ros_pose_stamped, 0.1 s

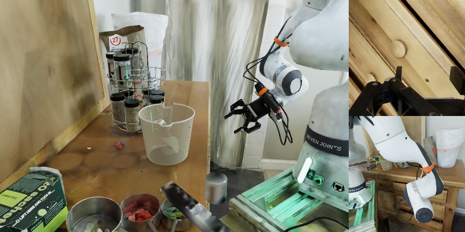R 425 -113 -94, 35 82 -46, 83 -4 56, 70. Camera -244 639 348, 76 -53 -38, -58 -82 0
pose: {position: {x: 0.4250, y: -0.1132, z: -0.0936}, orientation: {x: -0.515, y: -0.680, z: -0.506, w: 0.124}}
gripper: {position: 0.0701}

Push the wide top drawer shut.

finished: true
